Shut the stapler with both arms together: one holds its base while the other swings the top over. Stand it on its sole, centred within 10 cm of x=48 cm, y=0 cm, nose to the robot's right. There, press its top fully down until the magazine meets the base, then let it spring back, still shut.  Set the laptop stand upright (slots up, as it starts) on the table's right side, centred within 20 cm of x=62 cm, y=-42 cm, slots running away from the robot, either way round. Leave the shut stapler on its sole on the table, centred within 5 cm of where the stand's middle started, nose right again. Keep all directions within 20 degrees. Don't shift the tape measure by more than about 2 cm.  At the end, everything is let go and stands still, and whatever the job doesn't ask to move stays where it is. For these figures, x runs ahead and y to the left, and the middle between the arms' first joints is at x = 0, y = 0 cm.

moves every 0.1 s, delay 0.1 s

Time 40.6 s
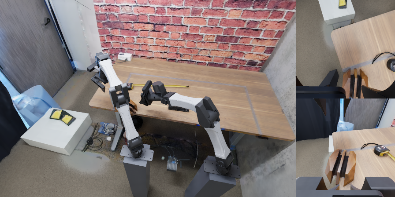C546 R485705438417542537540498592024 L431686451470594517551500586073

R487521530502515501500
R485518533504516502500
R485517535505516502500
R489525530503515499500
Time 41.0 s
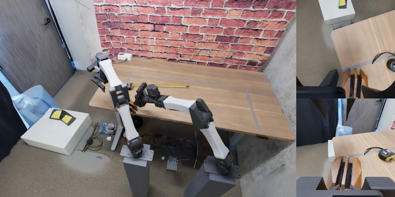C546 R474707438416536541544500590024 L431686451470594517551500586073

R494528529502514498500
R498527532502514498500
R502525533502514498500
R507522533502513497500
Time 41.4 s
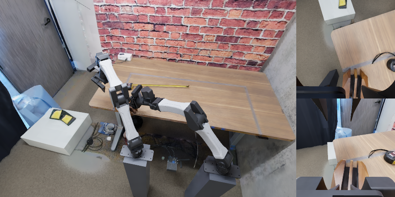C546 R467710438417535543546500589024 L431686451470594517551500586073

R509522531502513497500
R510523530502512497500
R509526529502512496500
R509528529502511496500
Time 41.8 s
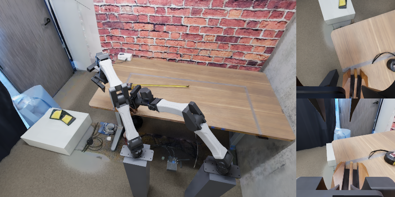C546 R465711438417535544548501588024 L431686451470594517551500586073

R509528529502511496500
R511526529502511496500
R513522529502511496500
R514520529502511496500
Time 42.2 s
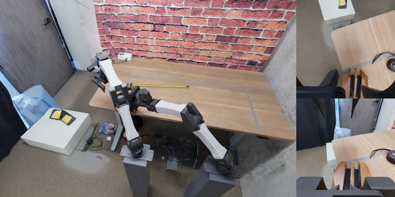C546 R464714438418535544548501588024 L431686451470594517551500586073

R514518529502511496500
R515520529502511496500
R515522528502511495500
R515524527502511495500
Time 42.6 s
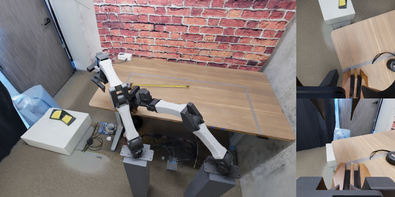C546 R463712439417534545548501588024 L431686451470594517551500586073

R515523527502511495500
R515524527502510495500
R516523528502510495500
R516524528501510495500
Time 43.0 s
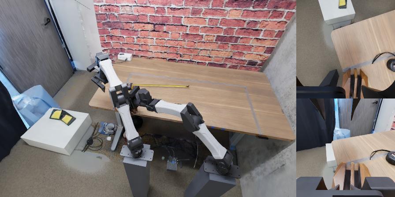C546 R463712439418534545548501588024 L431686451470594517551500586073

R516523528502511495500
R516523528502510496500
R516523528502510496500
R516524528502510495500
R516524528501510495500
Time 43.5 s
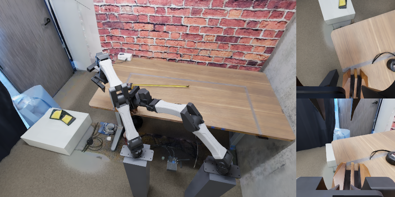C546 R463712439418534545548501587024 L431686451470594517551500586073

R516524528501510495500
R516524528502510495500
R516523528502510496500
R516523528502510496500
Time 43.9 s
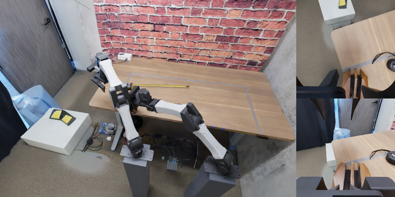C546 R463712439418535545548501587024 L431686451470594517551500586073

R516523528502510496500
R516524528501510495500
R517524528501510495500
R516524528501510495500
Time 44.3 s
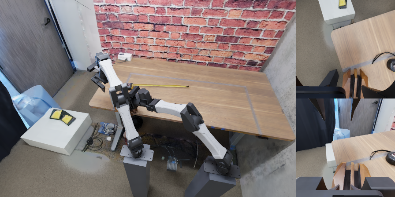C546 R463712439418534545548501587024 L431686451470594517551500586073

R516523528502510496500
R516523528502510496500
R516526528501511495500
R517529529501511495500
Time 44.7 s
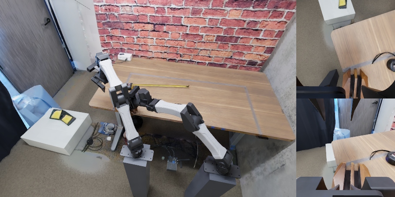C546 R463712439418534545548501587024 L431686451470594517551500586073

R517532529501512495500
R517533530501512494500
R517533530501512494500
R517533530501512494500
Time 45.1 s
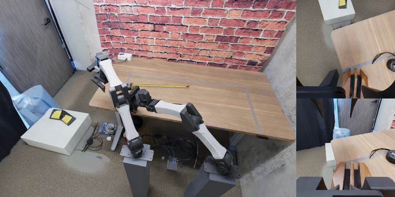C546 R463715439418535546549501587024 L431686451470594517551500586073

R517528529501512495500
R516524529502511495500
R516521528502511496500
R516521528502511496500
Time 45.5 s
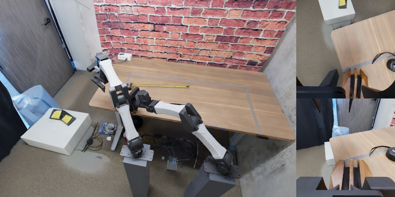C546 R463716439419536546550501587024 L431686451470594517551500586073

R517522528502511495500
R517522528502510495500
R516522528502510495500
R516522527502510496500
R516522528502510496500
R517523527502510495500
R517523527502510495500
R517523527502510495500
R517523527502510495500
R517523527502510495500
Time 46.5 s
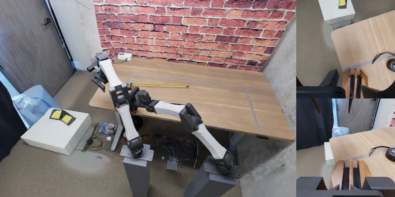C546 R463717440420536547551501586024 L431686451470594517551500586073

R515521524502509496500
R513513520502507497500
R512506517502506498500
R511506515501505498500
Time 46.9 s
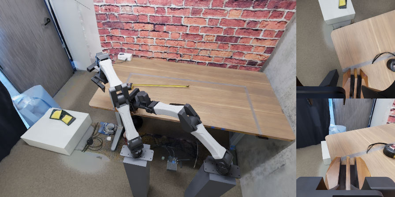C546 R464721442422538550554500584024 L431686451470594517551500586073

R510505513501504498500
R508502511502504499500
R506501510502503499500
R506501509501503499500
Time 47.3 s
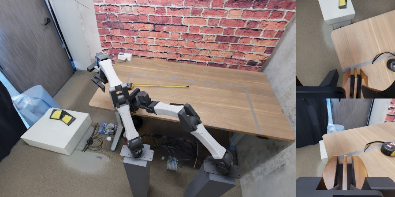C546 R465722443423538551556500583024 L431686451470594517551500586073

R506501509501503499500
R506501509501503499500
R506500509502503499500
R509505510501502499500
R512511510500501498500
R512516510
R512520508499501497500
